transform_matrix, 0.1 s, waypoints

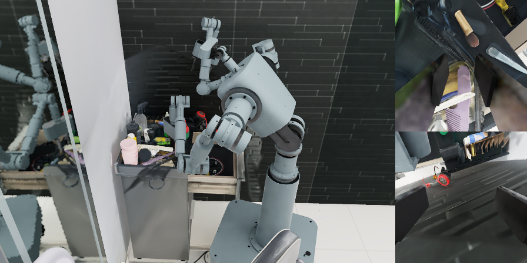R 385 -392 354, 32 -1 -95, 95 2 32, 88. L 385 1 64, 0 -1 -100, -87 50 -1, 35. Camera -267 1395 1233, 29 -77 -56, -94 -35 0
right matrix: -0.012 0.948 0.318 0.385 1.000 0.016 -0.008 -0.392 -0.013 0.317 -0.948 0.354; gripper: 0.088
left matrix: -0.499 -0.867 0.004 0.385 -0.866 0.499 -0.013 0.001 0.009 -0.010 -1.000 0.064; gripper: 0.035

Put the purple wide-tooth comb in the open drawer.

right matrix: -0.012 0.949 0.315 0.385 1.000 0.015 -0.008 -0.392 -0.012 0.315 -0.949 0.354; gripper: 0.087
left matrix: -0.499 -0.867 -0.001 0.392 -0.867 0.499 -0.013 0.016 0.012 -0.005 -1.000 0.054; gripper: 0.034
